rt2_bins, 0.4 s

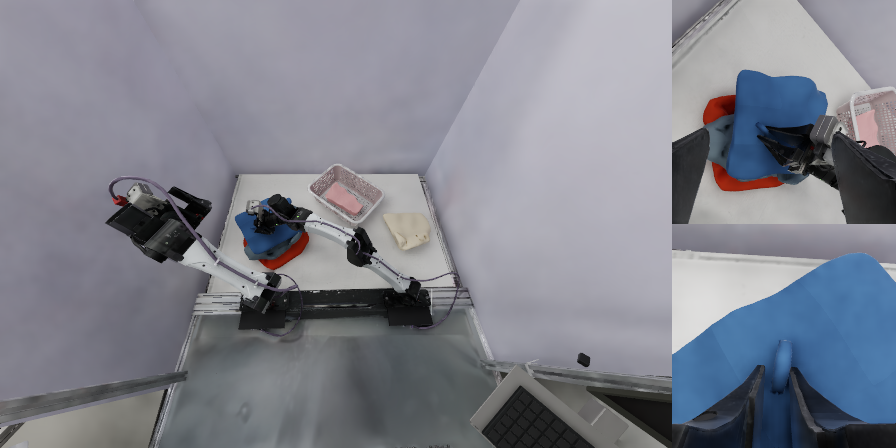R 270 341 169, -4 93 -36, 100 5 2, 16. L 187 430 420, 86 27 -44, 48 -71 52, 87. Camera -177 32 955, 51 -4 -86, -3 -100 3

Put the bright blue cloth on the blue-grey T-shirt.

0 126 130 121 127 126 127 255 128 128 128 128 128 128 1
